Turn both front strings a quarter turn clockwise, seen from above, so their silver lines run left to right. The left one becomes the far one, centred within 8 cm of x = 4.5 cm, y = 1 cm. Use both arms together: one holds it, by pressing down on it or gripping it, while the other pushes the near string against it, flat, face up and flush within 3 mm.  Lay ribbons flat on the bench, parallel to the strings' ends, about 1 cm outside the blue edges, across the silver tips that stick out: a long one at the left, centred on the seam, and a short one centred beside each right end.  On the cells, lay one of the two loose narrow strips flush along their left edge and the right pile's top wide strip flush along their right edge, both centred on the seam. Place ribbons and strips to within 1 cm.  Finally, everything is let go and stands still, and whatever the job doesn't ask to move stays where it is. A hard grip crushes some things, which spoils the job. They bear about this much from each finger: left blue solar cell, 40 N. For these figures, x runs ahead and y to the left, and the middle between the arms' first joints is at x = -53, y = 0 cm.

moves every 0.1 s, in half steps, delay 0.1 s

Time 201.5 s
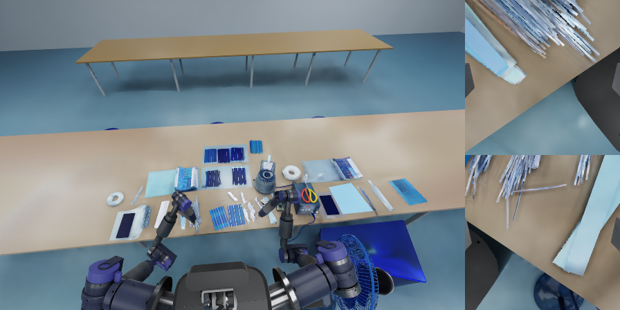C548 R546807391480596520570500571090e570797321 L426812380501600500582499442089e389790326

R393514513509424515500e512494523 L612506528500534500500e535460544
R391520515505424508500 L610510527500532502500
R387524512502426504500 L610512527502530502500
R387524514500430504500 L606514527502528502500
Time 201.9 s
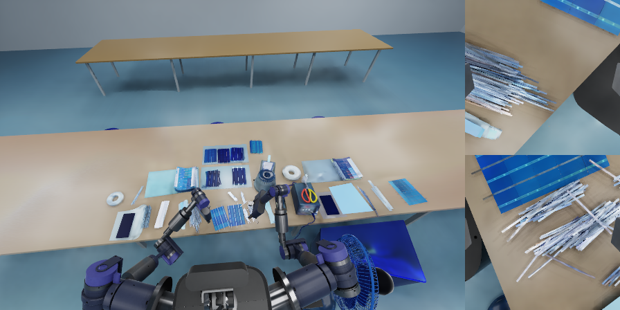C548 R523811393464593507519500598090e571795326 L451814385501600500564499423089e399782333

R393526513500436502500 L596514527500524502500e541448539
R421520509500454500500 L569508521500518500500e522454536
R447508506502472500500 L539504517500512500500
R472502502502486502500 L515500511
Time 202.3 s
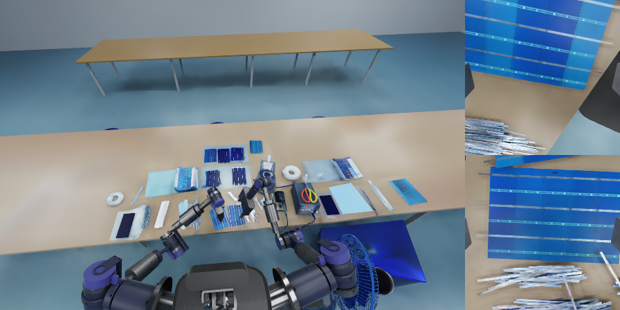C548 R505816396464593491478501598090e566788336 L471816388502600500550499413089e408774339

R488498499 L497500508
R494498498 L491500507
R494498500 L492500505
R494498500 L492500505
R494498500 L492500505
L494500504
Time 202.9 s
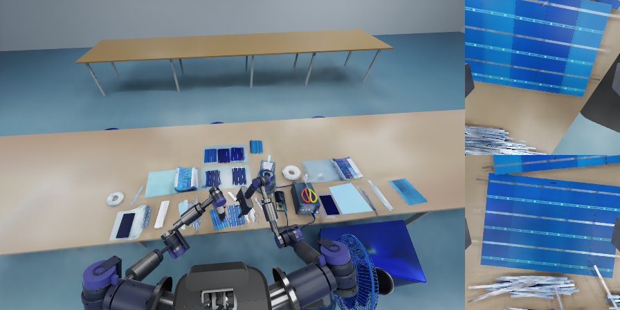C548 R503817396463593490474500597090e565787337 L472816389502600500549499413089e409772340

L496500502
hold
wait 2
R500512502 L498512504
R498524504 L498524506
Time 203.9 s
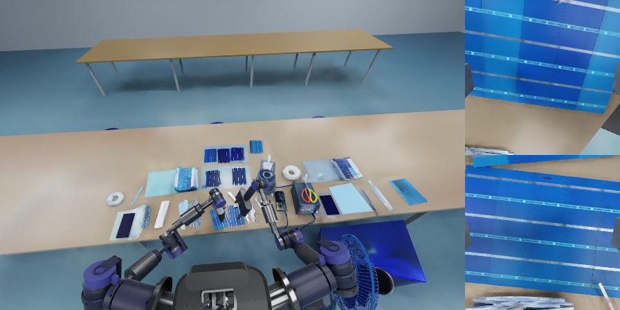C548 R501827398462592490474499597090e566789335 L471827392502600500549499413089e406773340

R500534504 L498532504
R500518500 L498516502502498502500
R500508500 L498508500
Le491494507
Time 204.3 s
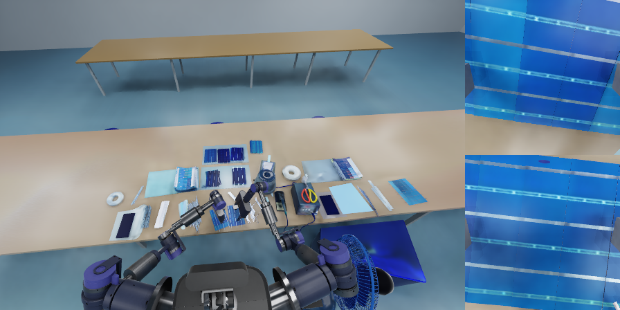C548 R501833398463592490474500597090e567790334 L470833393501600500549500413089e404774339

Le491492509
hold
hold
hold
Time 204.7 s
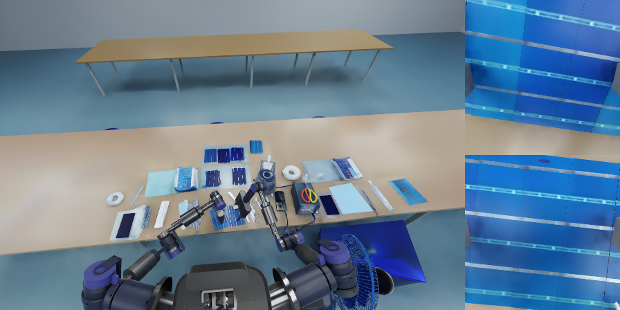C548 R501834398463592490474500597090e567790334 L470834393500600500550500413089e403774340

hold
R500502500498500498500 L502502500
R500504500 L502504500
hold
R500504500 L500502500
R500504500 L500504502e487492511
R500504500 L500504500e485490513
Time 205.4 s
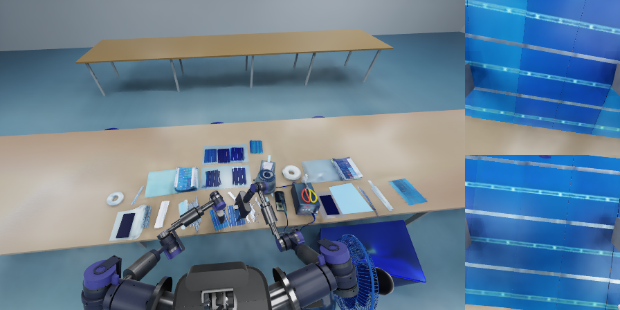C548 R501835398463592490474500597090e567790334 L470834393500600500550500413089e403774340

R500500500 L500500500
R500500500 L500500500
hold
hold
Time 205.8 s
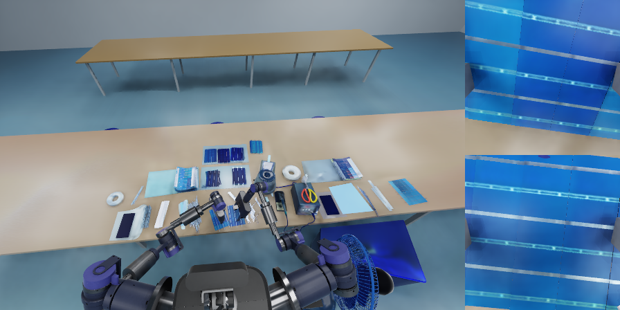C548 R501835398463592490474500597090e567790334 L470835393500600501550500413089e401772342

R500502500
R500504500 L500502500
R500506500 L500504500
R500506500 L500504500
Le491494507
Le491494507
hold
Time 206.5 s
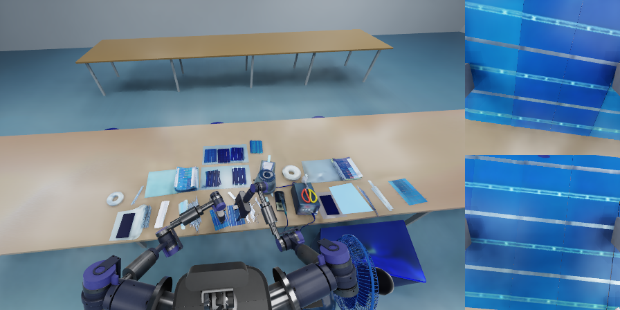C548 R501835399463592490474500596090e567790334 L471835393501600501549500413089e401772342

hold
L500502500
hold
hold
L500502500
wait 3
R500502500502500502500
hold
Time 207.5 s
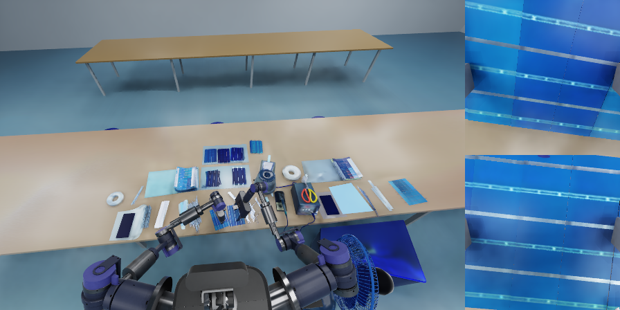C548 R501835399463592490474500596090e567790334 L471835393501600501550500413089e401772343

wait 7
L500502500
hold
R495502492498506498500 L491502507498516498500
R491502485498512498500 L483502517498532498500
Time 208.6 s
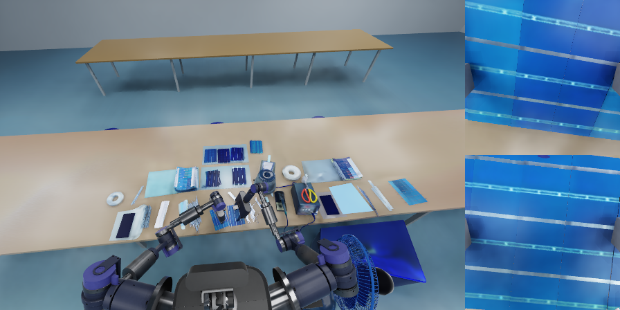C548 R500835399462592491474499597090e567790333 L471835393501600501547500412089e400772343

R493502489500508500500 L485502513500520500500
R493502487500508500500 L487502513500518502500
R489502485500514500500 L485500517500530500500
R493504489500508500500 L489500511500520500500
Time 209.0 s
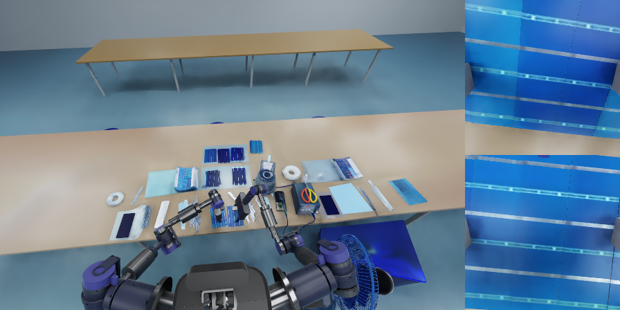C548 R499835396462592494483499598090e566792330 L468835396501600500529500404089e398770345

R493502489500508500500 L489502511500516500500
R489502485500514500500 L489502515500524500500
R493504487498510498500 L491502513500518500500
R493502489498510498500e503506490 L493500514500516500500
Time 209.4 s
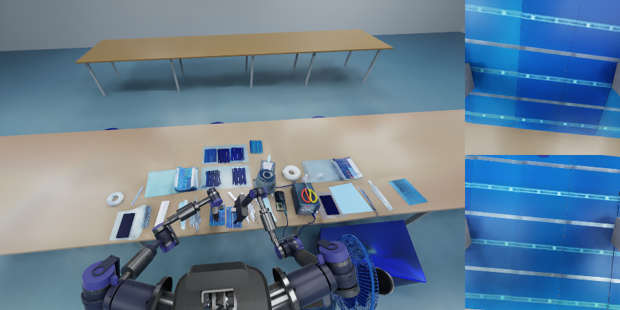C548 R497835394462592497490499600090e565794325 L466835399502600500514500401089e396768347

R491502489500514500500e505508484 L493500514500520500500
R491502487500514500500 L493502514500518500500
R491502487500514500500 L493502512500514500500
R491502489500514500500 L495500512500514500500
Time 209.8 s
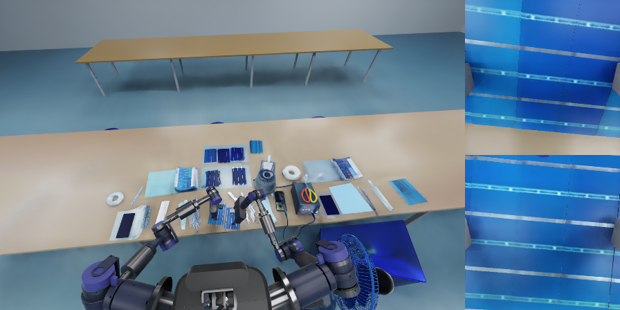C548 R495835392462592501500499600090e565795322 L465835402502600500501500400089e396766348

R493504491500512500500 L495502510500514502500e497484512
R492502493500510500500e508506495 L495502510500512502500
R492502493500512500500e510506499 L497500508500512500500
R496504494500512498500 L498500506500512500500
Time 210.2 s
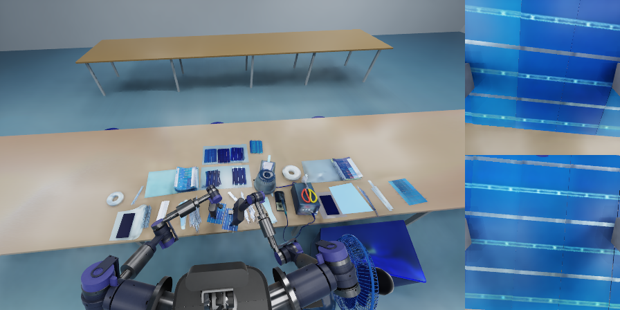C548 R492835390461592505511499599090e564796319 L464835404502600500490500400089e396764350

R496502494498510498500 L498502506500510500500
R496502496498508500500 L500502506500508500500
R496502496500508500500 L500500506500508500500
R496502496500508500500e512506499 L500500504500508500500
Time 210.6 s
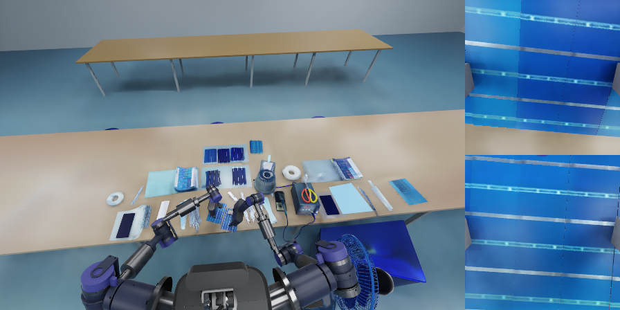C548 R492835390462592507516499599090e564797318 L464835405502600500484500401089e396763351

R496504496500508500500e516504505 L498502504500508500500
R498502498500506500500 L498502504500506500500
R498502496500506500500 L500502504500506500500
R498502496500508500500 L500502504498508500500
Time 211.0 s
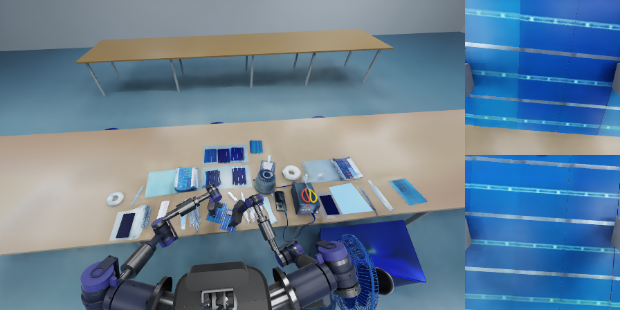C548 R490835389462592509521499598090e565797317 L464835406502600500480500402089e396762351

R498502498498508498500 L500500504500508500500
R496504496498508498500e508502505 L500500502500508500500
R496502498500508500500e514504503 L500502502500508500500
R498502498500506500500 L500502504500508500500
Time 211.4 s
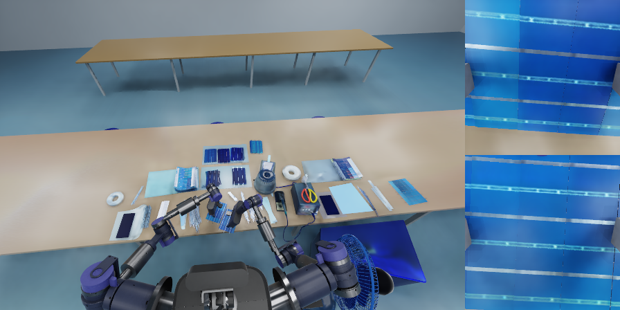C548 R489835388463592511527499596090e565798316 L464835407502600500474500403089e396762351

R498502496500508500500 L500502504500508500500
R498502496500508500500 L500500504500508500500
R498504498
Re509500509
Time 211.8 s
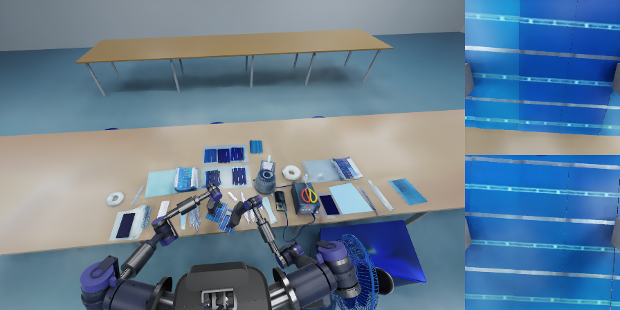C548 R489835388463592513531499595090e566798315 L465835407502600500469500405089e397761352

Re509500509
hold
L498502500
hold
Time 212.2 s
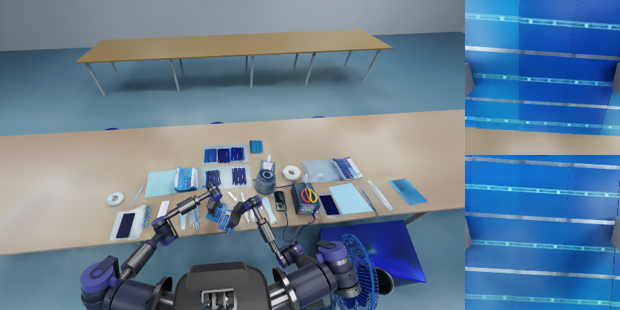C548 R488835388463592513532499595090e566798315 L465835407502600500469500405089e397761352

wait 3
R498502496500516498500 L503502508500514502500
R493502491500530498500 L509502519500528502500
R496506496500536496500e490504473 L498512530500542504500e525472512
R483504487500532500500 L493516538500554506500e531466514
R484502493500530500500 L487508545504544506500e523466514
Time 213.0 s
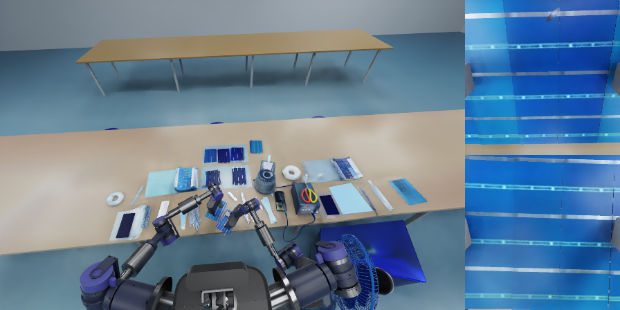C548 R487835387467592520550499586090e564799312 L467835408502600499453500412089e399759352

R483502491500528500500 L510484531502536500500e517468513
R490502493500516500500e506502506 L473512540502528506500e509476511
R490502493498514500500e511502517 L468504552506524506500e503474514
R490502497500518498500 L482500525504526504500
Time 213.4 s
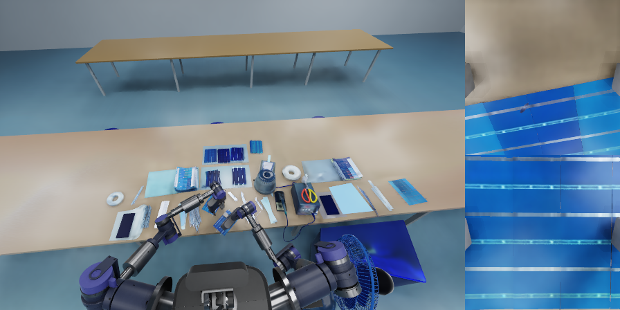C548 R484835386471592525565499576090e562799309 L468835410502600498435500424089e402757353

R488502497500518500500 L498502502500522500500
R489510491498520498500 L498502502500518500500
R486504493500516498500e499498510 L498500504500518500500
R487514487498522498500 L498502504500518500500
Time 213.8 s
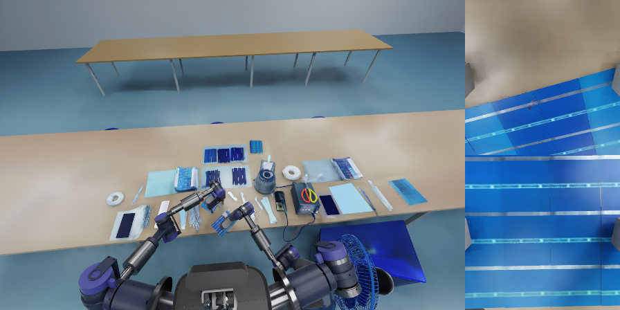C548 R482835386474592528573499569090e560798309 L467835412501600499424500435089e402754354

R486504493500514498500 L496502502500516500500
R479518481498522498500 L498500502500514500500
R483504487500512500500e507498518 L498500502500512500500
R494504496498510500500e520500533 L498502502500510500500
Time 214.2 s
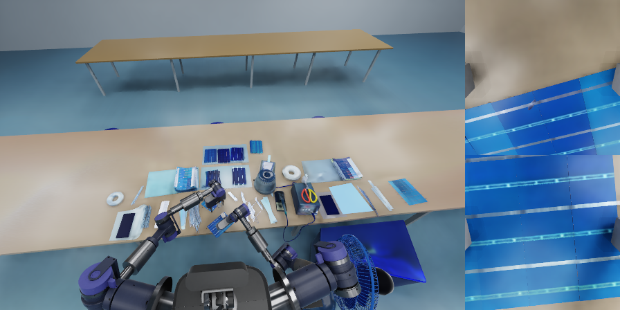C548 R479835385477592532580499559090e558797309 L466835413501600499417500445089e402754355

R498504500500508498500 L498502502500510500500
R496502498500508500500 L498500502500510500500
R496502496498508500500 L498500502500508500500
R498502498498506500500e509498521 L498502502500506500500
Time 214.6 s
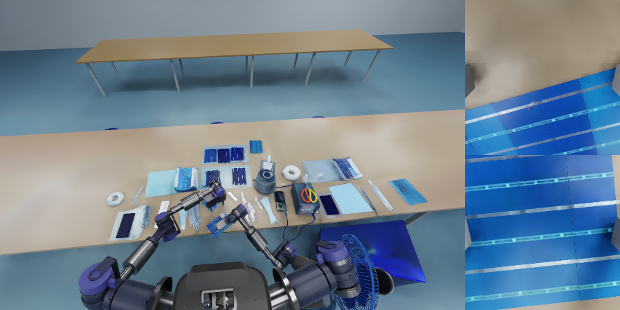C548 R478835384479592533584499554090e560797312 L466835413501600499413500451089e402754355

R498502498500506500500e514498525 L498502500500506500500
R500502498500508498500 L500500502500508500500
R498502498500508500500 L498502502500508500500
R496502496500508500500 L500502502500506500500
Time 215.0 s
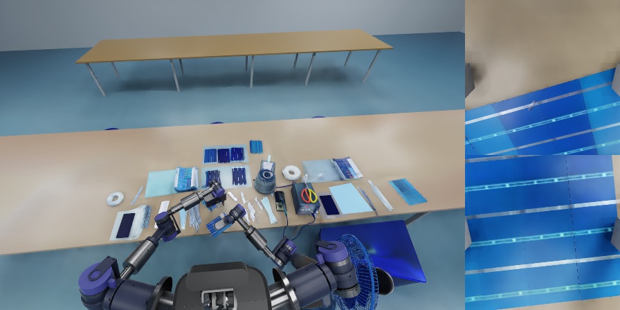C548 R478835384481592534587499550090e560797315 L466835413500600499411500455089e402753355

R496504496498508500500e505496518 L500500500500506500500
R496502496498506500500e506496524 L500500500500508500500e492492505
R498502500500506498500 L498502502500508500500e492492505
R496502498500508500500 L498500504502508500500
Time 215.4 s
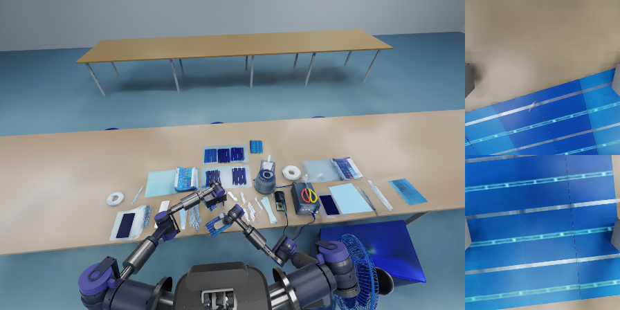C548 R477835384483592534589499545090e560796317 L466835413500600499408500460089e402752355

hold
Re507498515
Re507498516
hold
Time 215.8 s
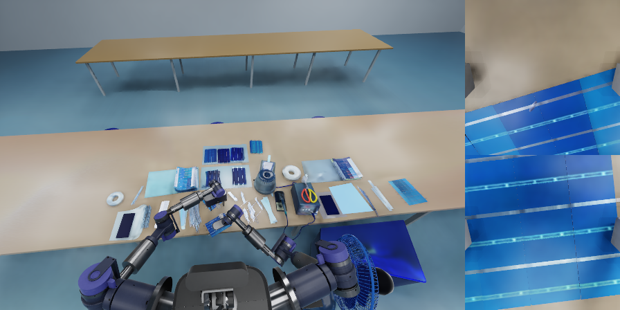C548 R476835384484592535590500543090e560796318 L467835413500600500407500463089e402752356

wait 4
L498502500
R500474504
R497446508
R496466506
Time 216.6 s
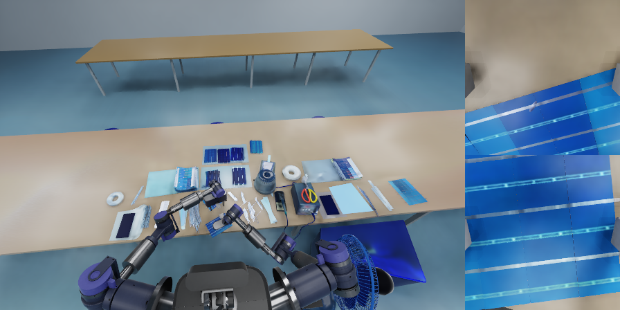C548 R477833384485593534591499542090e560795319 L467835413500600500407500463089e401752356

R498490504
hold
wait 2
R492502493500496500500
R487504491500492500500
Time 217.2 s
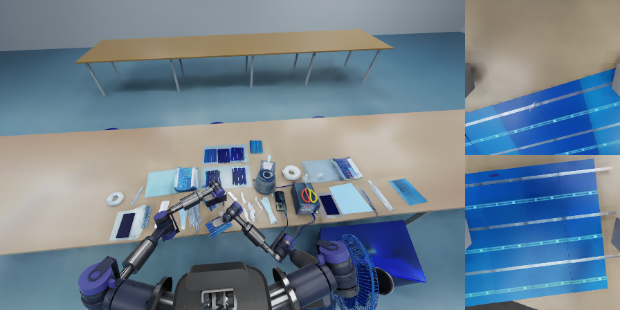C548 R476829384485593534590499543090e558794321 L467835413500600500407500463089e401752356

R479510487500486500500
R473514482500482500500e509498517
R479516487500486500500e513498521
R488518493500490500500
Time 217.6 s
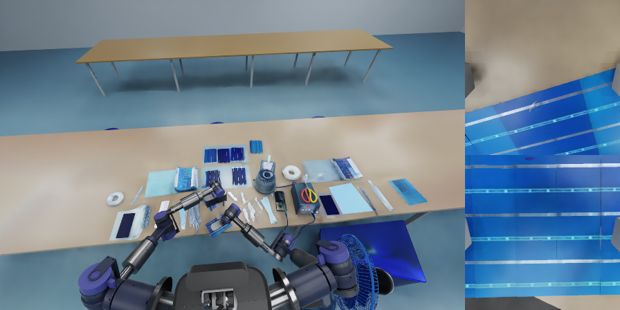C548 R471832380481593532585499553090e559794322 L467835413500600500407500463089e401752356

R494514496
R500510498
R500504500
Re503496512
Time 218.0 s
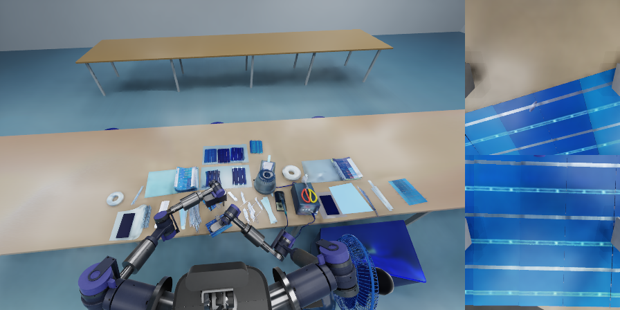C548 R470834380480593532583499555090e560794323 L467835413500600500407500463089e401752356

Re503496512
hold
hold
R500502500
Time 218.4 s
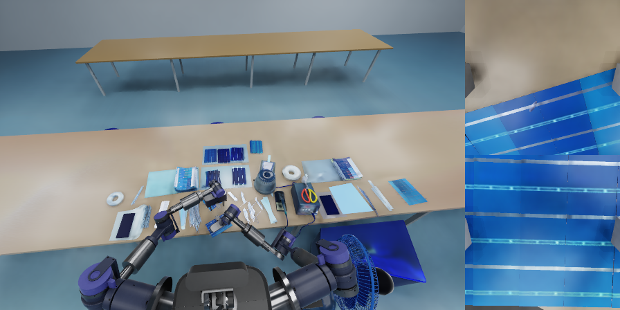C548 R470834380480593531583499555090e561794324 L467835413500600500407500463089e401752356

R500506500
hold
hold
R500504500e509496519
R500506500e511496521
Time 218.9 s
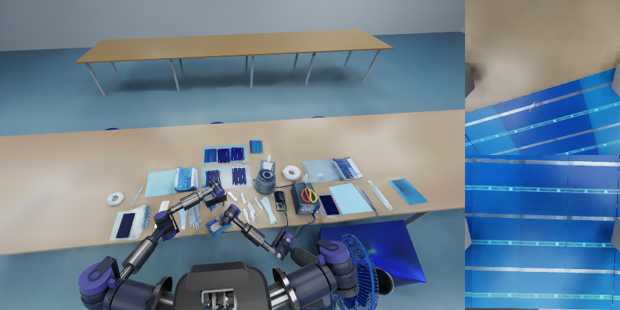C548 R470835380480593532583500555090e561794324 L467835413500600500407500463089e401752356

R500500500 L498500502
R500500500
hold
hold
R500502500
R500504500
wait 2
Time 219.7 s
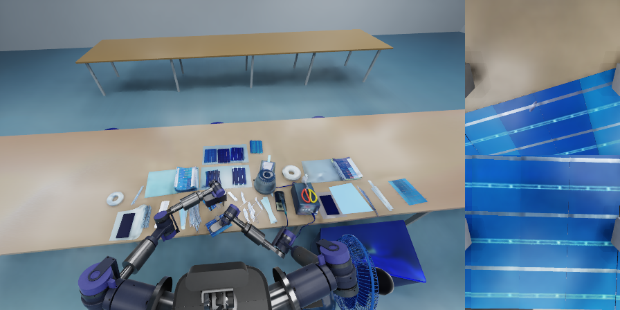C548 R470835380479593532583499555090e562793326 L466835413500600500407500463089e402752356

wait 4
R500502500
L500502500
hold
hold
hold
R500502502500514500500 L500502500498510500500
R500502502500526498500 L502502498498520502500
R500502500500518498500 L502500498500514500500
R498500500500514500500 L502500496500510500500
